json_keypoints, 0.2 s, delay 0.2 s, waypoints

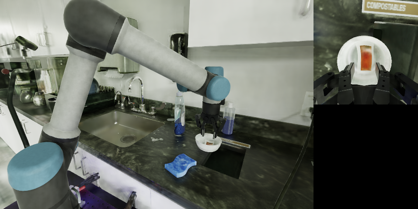R 559 -294 79, 1 -1 -100, 5 -100 1, 41. Camera -109 -457 410, 79 54 -28, 56 -83 -1
{"arm": {"points": [558.1, -293.2, 198.6, 557.4, -263.4, 78.4, 560.7, -324.6, 78.8]}}

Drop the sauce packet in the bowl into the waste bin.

{"arm": {"points": [558.8, -293.9, 174.6, 557.5, -263.7, 54.6, 560.5, -324.3, 54.6]}}
